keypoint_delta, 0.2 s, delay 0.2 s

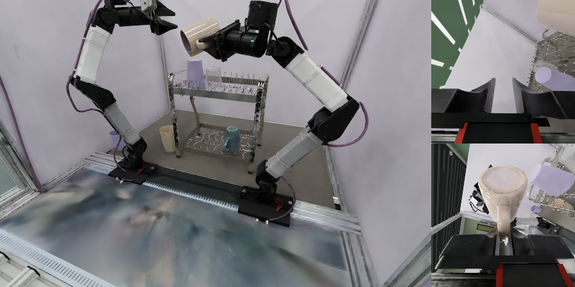R -34 41 688, -65 -6 76, 23 94 26, 18. L -163 -28 885, 97 -7 25, 17 89 -43, 43. Camera 584, 0 51 86, 100 0 0

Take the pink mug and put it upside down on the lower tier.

R464542475524536524525499515 L491537518491527514496546529
